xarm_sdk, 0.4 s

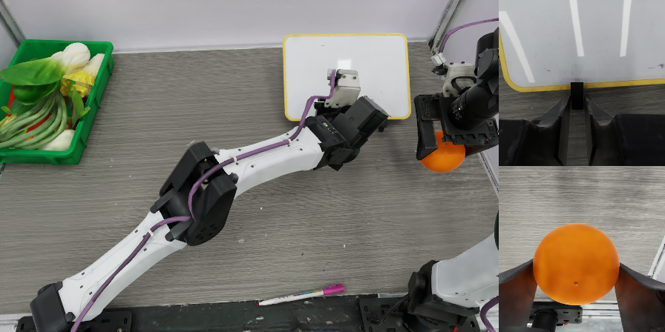R 277 -390 131, 29 0 -96, 0 -100 0, 77. L 421 -191 54, 90 -3 -43, -7 -99 -9, 13. Camera -120 -3 723, 54 -2 -84, -5 -100 -1
right.set_servo_cartesian([277.4, -389.9, 131.3, -179.8, -17.0, 0.2])
right.set_gripper_position(735)
left.set_servo_cartesian([421.4, -190.7, 53.6, -168.0, -63.6, -14.9])
left.set_gripper_position(123)

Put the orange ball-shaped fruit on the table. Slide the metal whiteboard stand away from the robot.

right.set_servo_cartesian([277.2, -389.8, 131.3, -179.8, -16.9, 0.2])
right.set_gripper_position(339)
left.set_servo_cartesian([425.1, -201.1, 33.8, -171.6, -61.0, -15.8])
left.set_gripper_position(0)
